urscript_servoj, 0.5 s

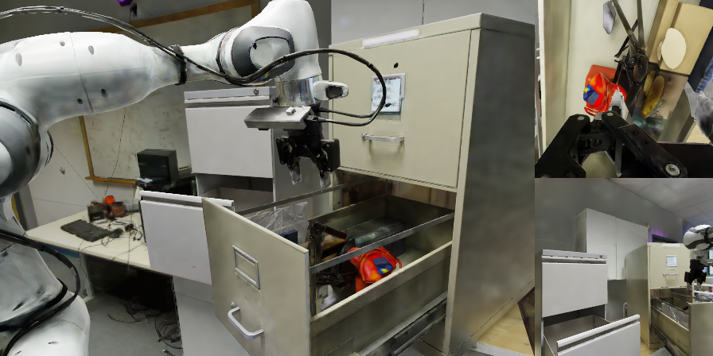R joints -32 -15 0 -99 3 93 -20, 431 -259 463, 17 -3 -98, 21 98 1, 64. Camera -176 -545 642, 81 53 -24, 53 -84 -5
servoj([-0.5581, -0.2575, -0.0085, -1.7224, 0.0541, 1.6261, -0.3461])
rq_move(53)

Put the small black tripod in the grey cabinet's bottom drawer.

servoj([-0.5622, -0.2592, -0.0171, -1.7613, 0.0345, 1.6262, -0.3875])
